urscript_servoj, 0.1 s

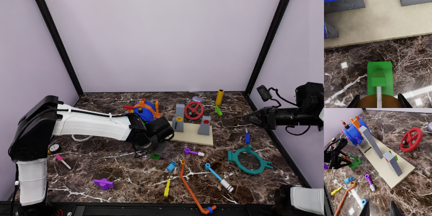R joints -13 65 54 -54 -59 -36, 262 -327 217, 46 76 -47, 67 -64 -38, 24. L joints -65 114 81 -36 -23 -44, 249 26 52, 47 -12 -87, -27 -96 -2, 47. Camera -173 -25 634, 76 3 -65, 2 -100 -2
servoj([-0.2191, 1.1306, 0.9353, -0.9449, -1.0212, -0.6368]) # right
rq_move(191) # right
servoj([-1.1302, 1.9979, 1.4093, -0.6363, -0.3976, -0.7739]) # left
rq_move(128) # left

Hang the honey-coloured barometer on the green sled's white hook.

servoj([-1.1298, 1.9920, 1.4080, -0.6237, -0.3925, -0.7713]) # left
rq_move(247) # left
